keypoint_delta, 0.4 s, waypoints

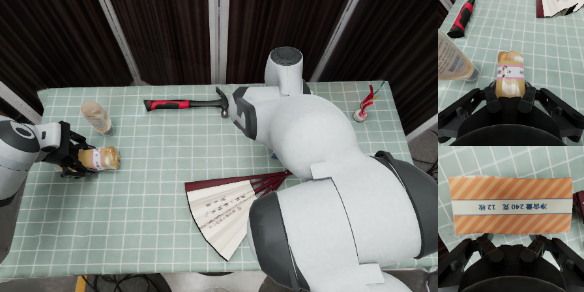R 177 871 437, 9 100 -4, -29 -1 -96, 85. L -383 860 319, 50 86 7, 15 -1 -99, 58. Camera 890, 0 92 39, 100 0 0

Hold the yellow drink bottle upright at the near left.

R575496482524499488461501509 L499488499495501540507500461
